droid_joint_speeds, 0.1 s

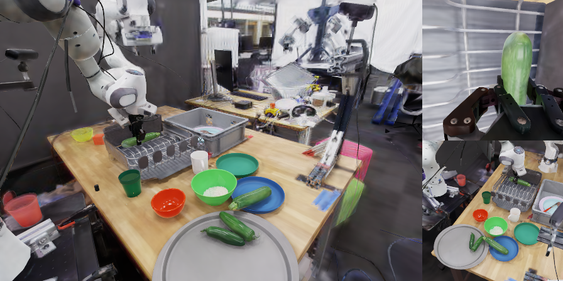R joints 34 37 9 -111 24 154 11, 459 460 83, -8 29 -95, -11 95 30, 39. Camera 238 -521 502, 50 75 -43, 81 -58 -5

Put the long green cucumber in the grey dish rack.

[0.02, 0.13, 0.00, 0.08, -0.02, 0.04, 0.02, 0.94]
